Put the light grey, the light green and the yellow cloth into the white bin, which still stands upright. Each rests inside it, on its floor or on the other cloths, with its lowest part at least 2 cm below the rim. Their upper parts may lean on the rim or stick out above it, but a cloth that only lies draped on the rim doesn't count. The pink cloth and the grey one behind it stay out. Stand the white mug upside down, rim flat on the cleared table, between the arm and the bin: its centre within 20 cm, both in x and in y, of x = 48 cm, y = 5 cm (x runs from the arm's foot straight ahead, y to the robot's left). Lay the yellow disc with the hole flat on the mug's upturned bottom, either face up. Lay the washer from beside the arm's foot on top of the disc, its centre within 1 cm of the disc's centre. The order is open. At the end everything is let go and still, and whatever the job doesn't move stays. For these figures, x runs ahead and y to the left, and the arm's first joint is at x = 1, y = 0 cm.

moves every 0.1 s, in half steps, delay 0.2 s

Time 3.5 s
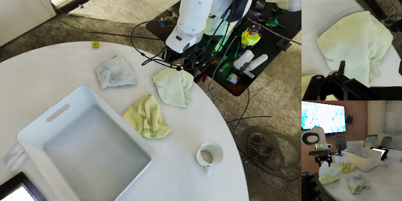C563 R536665371500600500600500503088e575511433

hold
hold
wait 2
R502522499
R502548499
R502580499
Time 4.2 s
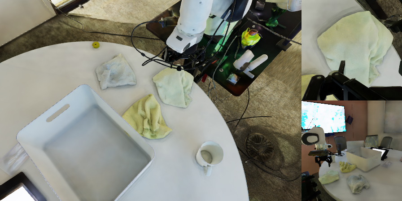C563 R536665371500600500600500503088e573511430

R501604502
R500606500
R499602498
R492588494
R489578491
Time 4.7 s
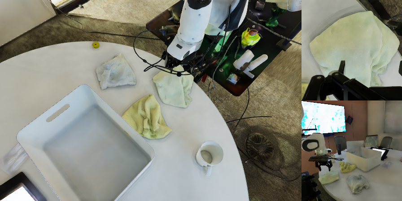C563 R538679372499600499600501504088e565515419

R487556490502502499460
R486540493502502499460
R489524496502502499460
R494522502506502498460
R502524509507502496460e484518474
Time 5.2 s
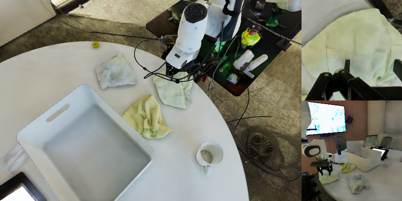C563 R536686370499600497600502503064e559521409

R506530513509500495460
R507534518509502495460
R504534520509502495461
R504534520509502495461
R504534520509502495461
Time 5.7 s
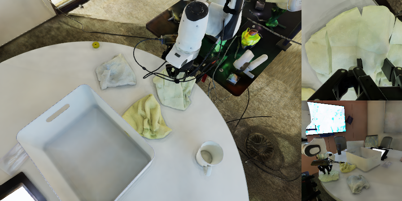C563 R536685369498600496600502503039e559520410

R504534520509502495490
R504534520509502495490
R504534520509502495490
R504534520509502495490
R504514520509502495490
R504502520509502495490
R504490520509502495490
R504480520509502495490
R503472519509502495490
R500464516506502495490
